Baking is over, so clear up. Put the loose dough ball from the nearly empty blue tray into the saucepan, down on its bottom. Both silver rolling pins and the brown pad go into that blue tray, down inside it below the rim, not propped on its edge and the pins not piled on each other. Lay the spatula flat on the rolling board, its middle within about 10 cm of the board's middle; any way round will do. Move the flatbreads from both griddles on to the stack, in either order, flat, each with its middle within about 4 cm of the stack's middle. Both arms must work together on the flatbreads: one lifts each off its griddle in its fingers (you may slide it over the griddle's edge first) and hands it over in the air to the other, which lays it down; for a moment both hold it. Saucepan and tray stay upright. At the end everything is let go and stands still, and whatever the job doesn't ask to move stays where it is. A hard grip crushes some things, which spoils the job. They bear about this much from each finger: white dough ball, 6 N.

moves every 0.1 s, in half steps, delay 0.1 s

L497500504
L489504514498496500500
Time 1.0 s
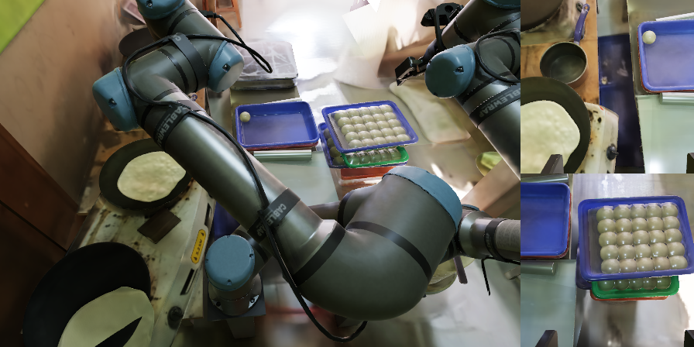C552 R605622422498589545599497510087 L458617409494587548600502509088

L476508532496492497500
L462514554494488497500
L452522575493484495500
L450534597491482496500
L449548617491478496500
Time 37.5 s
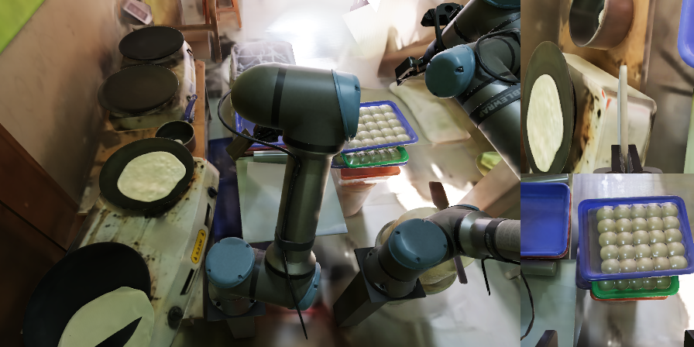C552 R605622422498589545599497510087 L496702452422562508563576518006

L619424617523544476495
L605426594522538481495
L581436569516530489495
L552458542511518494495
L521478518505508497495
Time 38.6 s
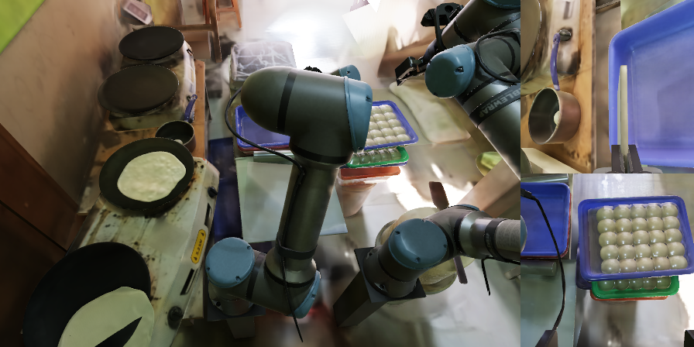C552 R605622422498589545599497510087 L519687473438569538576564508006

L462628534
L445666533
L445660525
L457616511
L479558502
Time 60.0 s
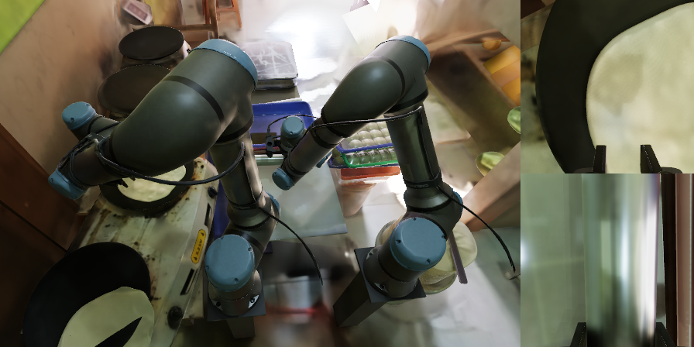C552 R529744456499594534498466594048 L389704396503600507556493583028

R498464502
R497466504
R497464504
R497466504
R497464504
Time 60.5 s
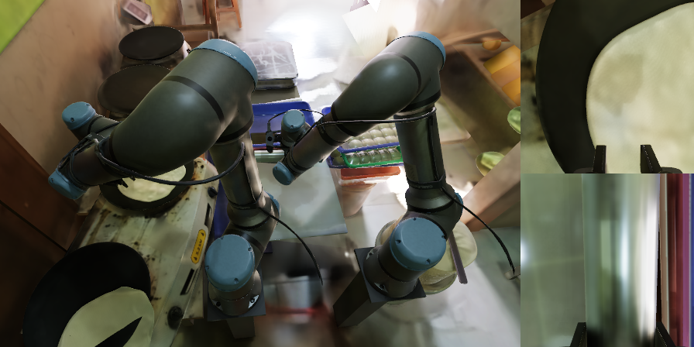C552 R529737456500594534497466594048 L389704396503600507556493583028

R497464504
R497464504
R497464504
R497464504
R497464504
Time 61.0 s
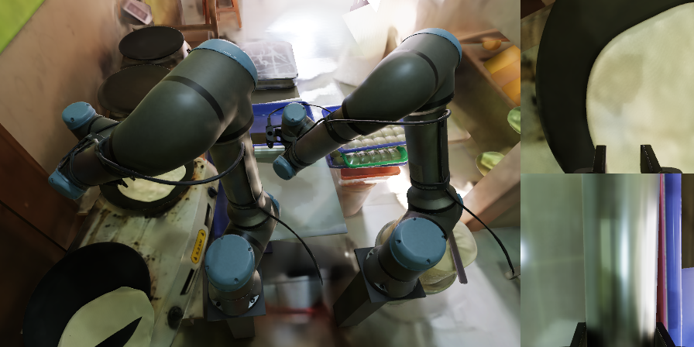C552 R529731456500594534497466594048 L389704396502600507556493583028

R497464504
R497464504
R497464504
R497466504
R497476504
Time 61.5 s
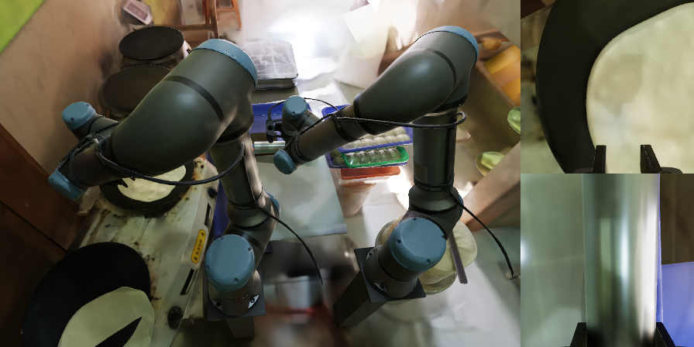C552 R529724456500594534497466594048 L389704396502600507556493583028

R497486504
R497494504
R497494504
R498496502
hold
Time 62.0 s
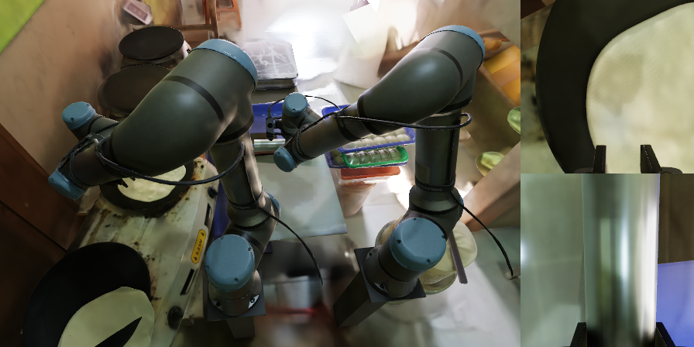C552 R529722457499594534498466594048 L389704396502600507556493583028

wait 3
R497500508
R488502524496500499490
R475504548494498497490
R465510573491498496490
R459512594491496496490
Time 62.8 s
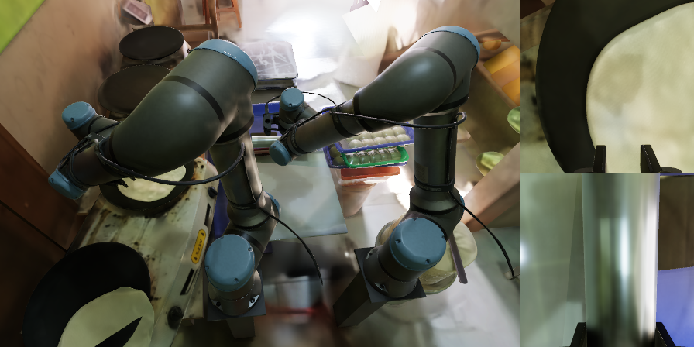C552 R526722462499595532497468595048 L389704396502600507556493583028

R460514613487496496490
R464516626487496496490
R468516633484496497490
R479520632484496499490
R489520628484496499490
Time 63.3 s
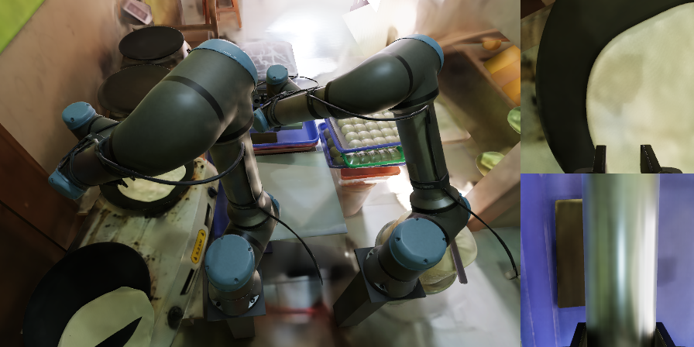C552 R517724489501597523493477597048 L389704396502600507556493583028

R501522622486496500490
R509520609488496500490
R516520594487496502490
R517518574490496500490
R517516556492498501490
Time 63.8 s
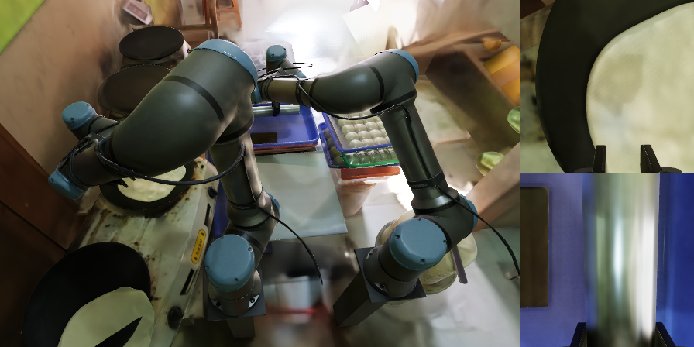C552 R518727517499599512490488599048 L389704396502600507556493583028

R511512532
R506510513
R502508500
R502506498
R502506498
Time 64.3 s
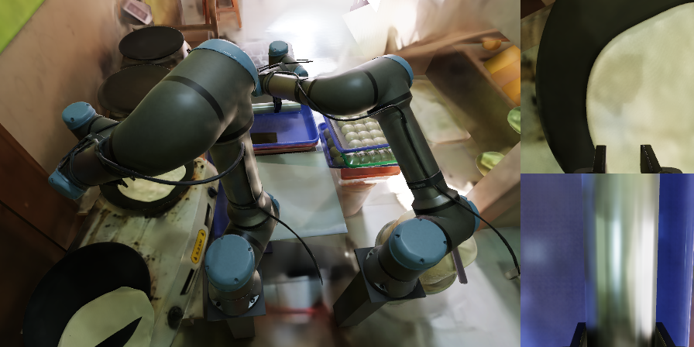C552 R519728521499599511490489599048 L389704396502600507556493583028

R502506498
R502506498
R502504498
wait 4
R500512500
R500522500
R500530502
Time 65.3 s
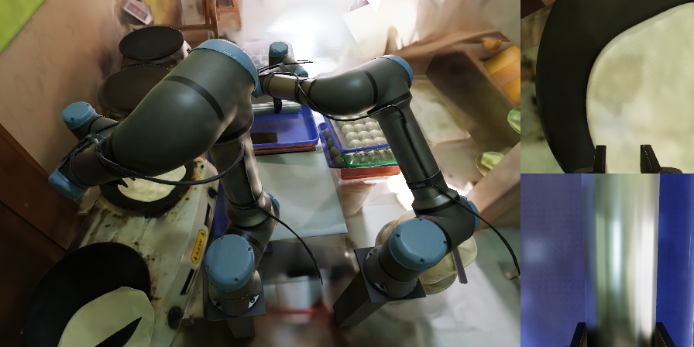C552 R519731521499599510490490599048 L389704396502600507556493583028

R500528502
R498528500
R498528500
R498528500
R498526502
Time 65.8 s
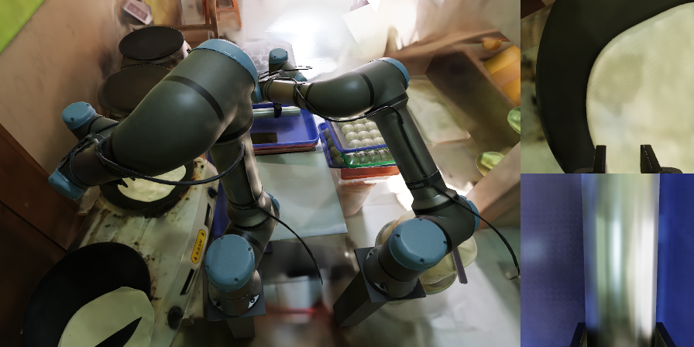C552 R519737521499599510490490599048 L389704396502600507556493583028

R498518502
R498516500
R498514502
R498512500
R498506502500500500514
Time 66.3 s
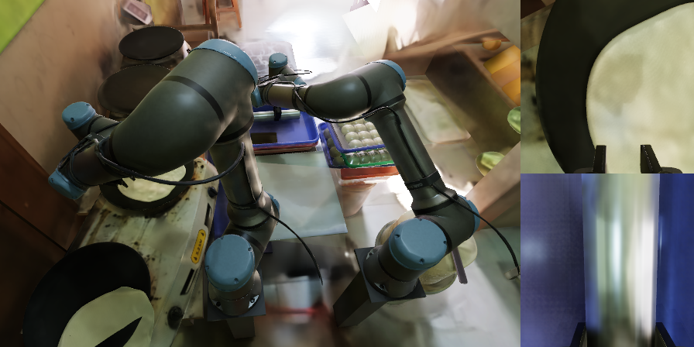C552 R519741521499599510490490599048 L389704396502600507556493583028

R500504500500500500511
R500502500500500500511
R500502498500500500507
hold
hold
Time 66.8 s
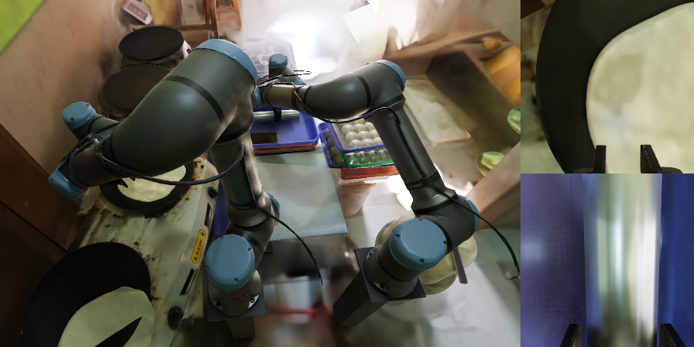C552 R519742521499599510490490599059 L389704396502600507556493583028

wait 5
R498488500
R498478500
R500468500
R500468500
R500466500
R500466500
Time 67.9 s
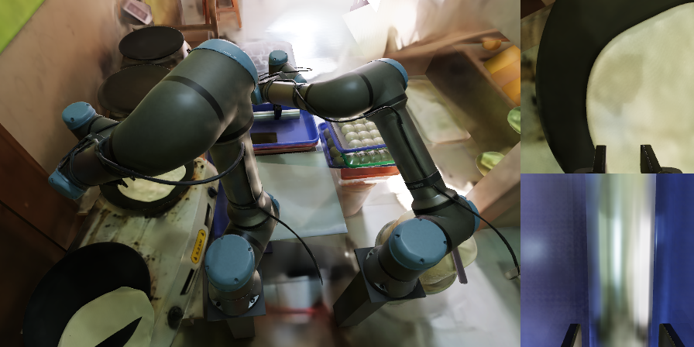C552 R519736520499599510490490599058 L389704396503600507556493583028

R500478500
R500490500
R498496502
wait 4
R509466516497496508500
R536392551492492521500
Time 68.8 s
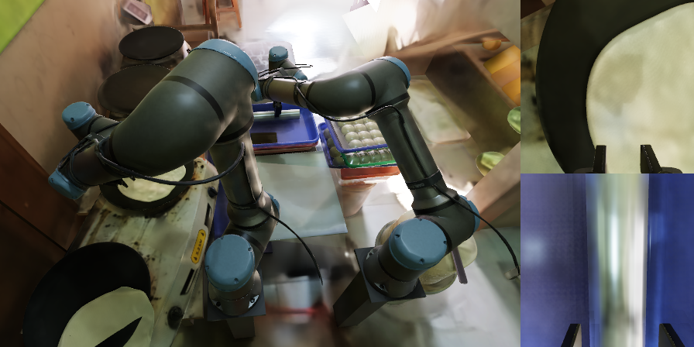C552 R519733521499599510490490599058 L389704396503600507556493583028

R566318577492486533500
R569322569494488532500
R541400534499492516500
R513472508
hold
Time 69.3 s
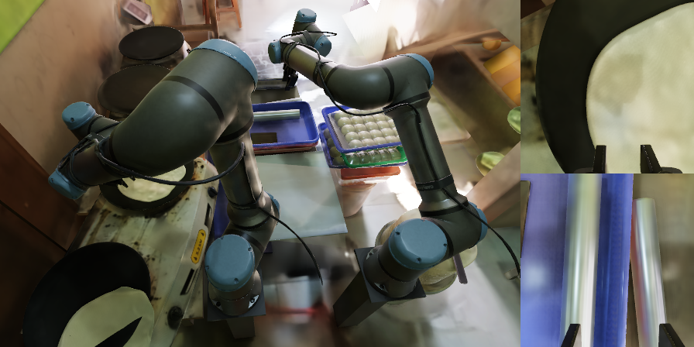C552 R529705532481598505484492598058 L389704396503600507556493583028

hold
hold
R506510509499498504500
R525538531501494514500
R552572560503490529500
R585604580507486540500
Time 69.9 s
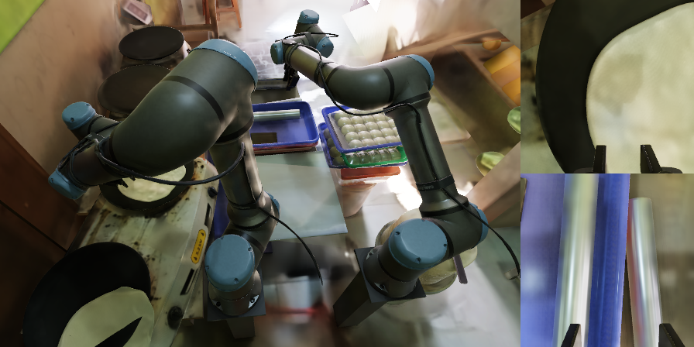C552 R532708535476597506482490598058 L389704396503600507556493583028

R608614588514482547500
R625612583520480548500
R628600567525482545500
R613578549524486537500
R579552526516492523500
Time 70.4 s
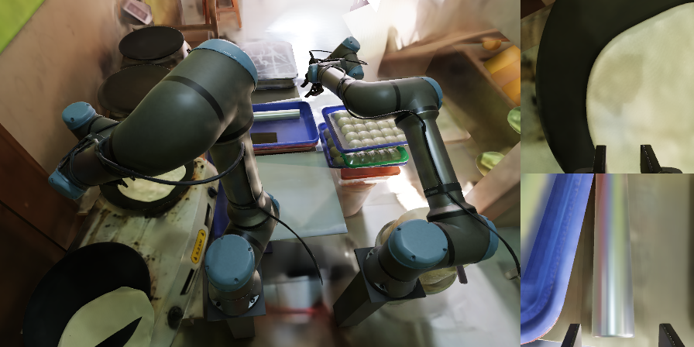C552 R559732554440579513476467591058 L389704396503600507556493583028

R537526511506496509500
R510512502
R502508498
R500508498
R500508498
R500508498
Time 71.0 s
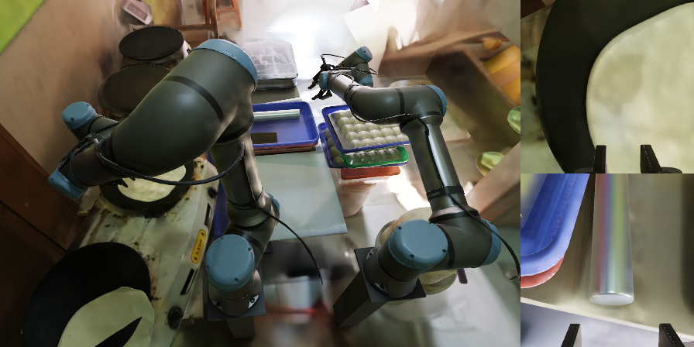C552 R564735555437576515476463590058 L389704396503600507556493583028

R500504500
R500502500
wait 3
R492508499
R484514499
R476518500
R476518500498502500500
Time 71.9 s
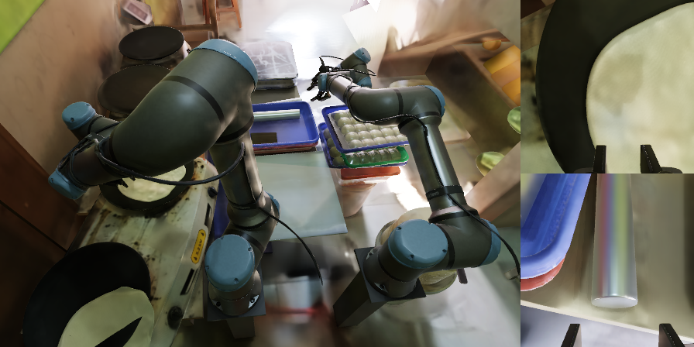C552 R561738555437576514476463590058 L389704396503600507556493583028

R476516500
R476516500496502499500
R476516500
R476516500
R478516500
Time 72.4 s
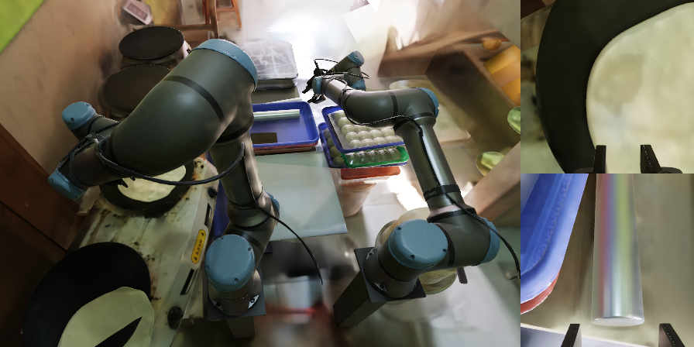C552 R556741555437577513476465591058 L389704396503600507556493583028

R477518502498500500500
R479520504
R479520504
R481520503
R481520505
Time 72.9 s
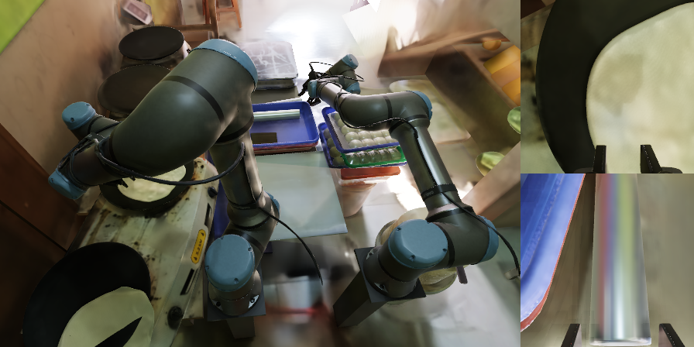C552 R551746555438577512476466591058 L389704396503600507556493583028

R485518505
R487514504
R494508501500502500460
R496502501500502500460
R500500500500500500460
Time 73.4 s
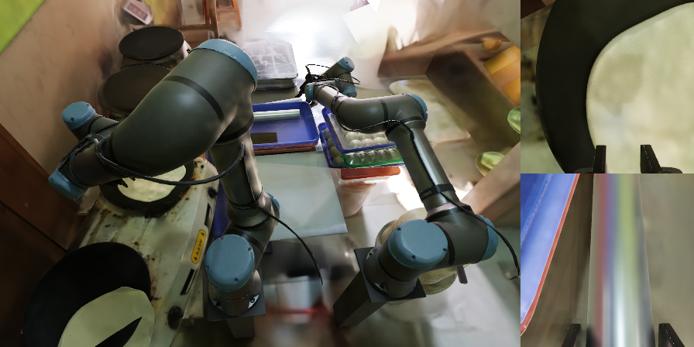C552 R549749556438577513477466591048 L389704396503600507556493583028

R500498502500500500460
R500498502500500500460
R500498502500500500460
hold
hold
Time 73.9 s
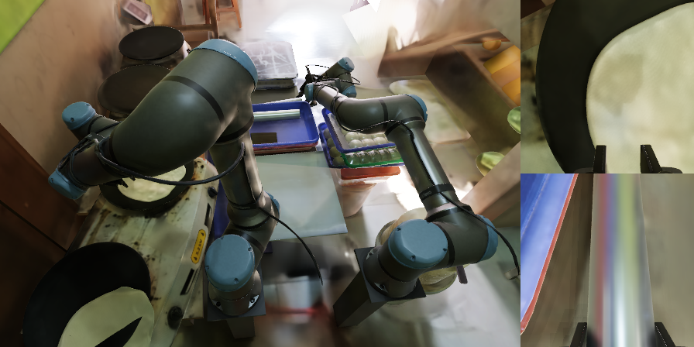C552 R549749556438577513476466591048 L389704396503600507556493583028

hold
hold
R508496503
R517494507502502500490
R527494511
R528498511
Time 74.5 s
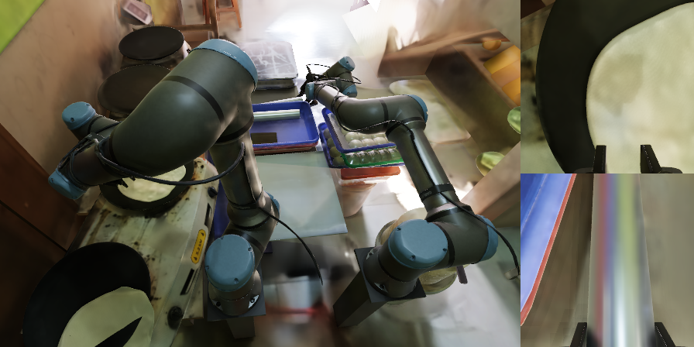C552 R551749557438577513477466591048 L389704396503600507556493583028

R528496513502502498490
R526500513
R528500513502504498490
R528498513
R528500511502504498490
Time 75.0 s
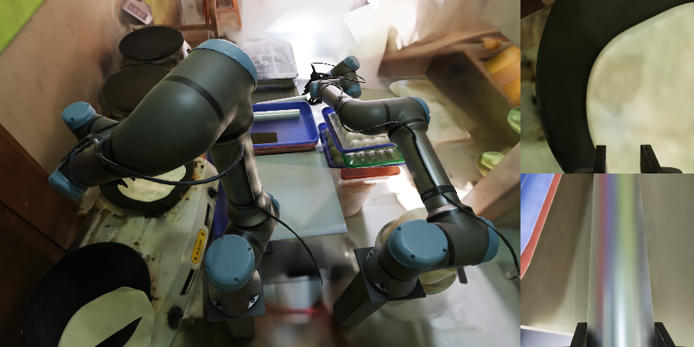C552 R556748559439577515478465591048 L389704396503600507556493583028

R528500511
R521502508
R519500507502502500490
R517500507
R519500507502504498490
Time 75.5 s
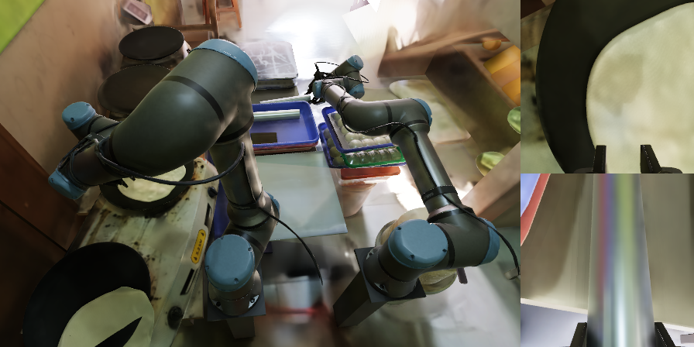C552 R561748561439577518480463591048 L389704396503600507556493583028

R517498509
R517500507
R517492509502502500490
R515500505
R513500504
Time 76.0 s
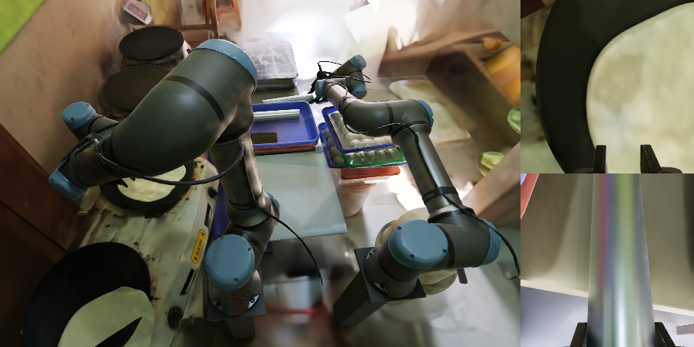C552 R564748563440578519481463591048 L389704396503600507556493583028

R511498506
R511500504502500500490
R509500504
R509500504
R509496504
